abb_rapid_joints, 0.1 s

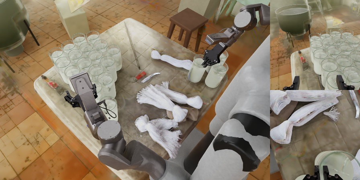R joints 80 100 -109 -130 35 25 37, 260 -242 149, 18 47 -86, 94 -35 1, 7. L joints 6 12 -30 -127 0 48 -46, 470 338 318, 93 -24 -28, -26 -97 -3, 70. Camera 66 468 857, 40 -41 -82, -72 -70 0
T_ROB_R: MoveAbsJ [80.4,100.3,-109.1,-130.1,34.9,24.8,37.5], vmax, fine, tool0;
T_ROB_R: g_MoveTo 6.5;
T_ROB_L: MoveAbsJ [5.8,12.4,-30.3,-127.2,0.3,47.9,-45.7], vmax, fine, tool0;
T_ROB_L: g_MoveTo 70.2;

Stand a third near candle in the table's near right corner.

T_ROB_R: MoveAbsJ [79.9,99.9,-109.6,-129.7,34.7,24.7,36.8], vmax, fine, tool0;
T_ROB_R: g_MoveTo 26.3;
